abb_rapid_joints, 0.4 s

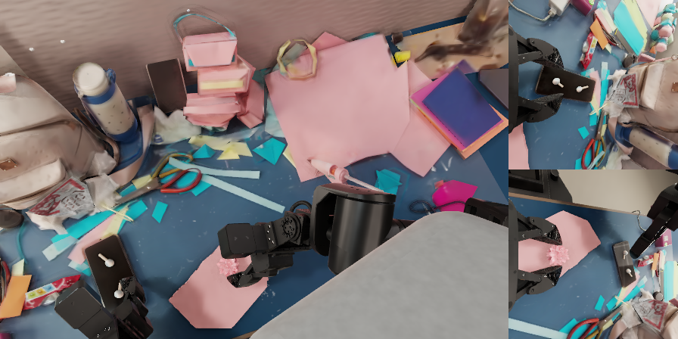R joints -24 -29 63 -125 -5 66 32, 275 70 52, 7 56 -82, 99 -12 0, 41. L joints -29 74 -95 -134 80 -30 75, 290 298 71, 59 26 -76, 40 -92 0, 49. Camera 151 58 873, 34 -11 -93, -31 -95 0
T_ROB_R: MoveAbsJ [-24.0,-29.1,62.8,-124.7,-5.0,66.4,32.1], vmax, fine, tool0;
T_ROB_R: g_MoveTo 40.7;
T_ROB_L: MoveAbsJ [-28.6,73.9,-95.1,-134.0,79.8,-30.0,75.5], vmax, fine, tool0;
T_ROB_L: g_MoveTo 48.9;

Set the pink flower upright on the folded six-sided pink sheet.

T_ROB_R: MoveAbsJ [-24.0,-29.0,63.0,-124.9,-4.7,66.2,32.6], vmax, fine, tool0;
T_ROB_R: g_MoveTo 26.9;
T_ROB_L: g_MoveTo 49.4;
